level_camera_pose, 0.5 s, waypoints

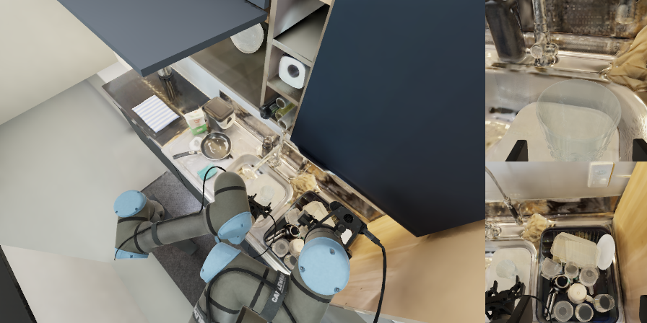R 229 661 136, 35 86 36, 70 1 -71, 88. L 113 1218 418, 49 47 74, 84 -1 -55, 87. Camera 1300, 0 88 47, 100 0 0
R557665284535586536570501429088 L528805354549547574584499445087

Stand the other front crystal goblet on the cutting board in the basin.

L536761368548548573584498446087
